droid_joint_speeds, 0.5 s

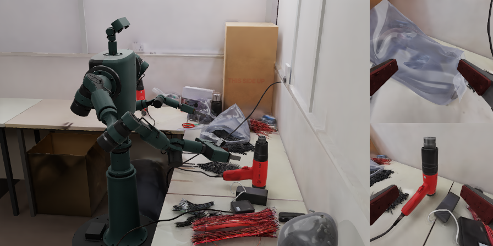R joints -30 35 159 100 -63 -31 -45, 565 -291 195, 80 49 -35, 53 -85 1, 86. L joints -53 -97 107 -141 23 36 -25, 409 412 122, 94 -1 -34, 9 -95 30, 86. Camera 519 -1713 847, -10 93 -34, 99 10 0

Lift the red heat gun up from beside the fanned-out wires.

[-0.01, 0.23, -0.05, -0.33, -0.30, -0.15, 0.39, 0.00, 0.00, 0.00, 0.00, 0.00, 0.00, 0.00, 0.00, 0.00]
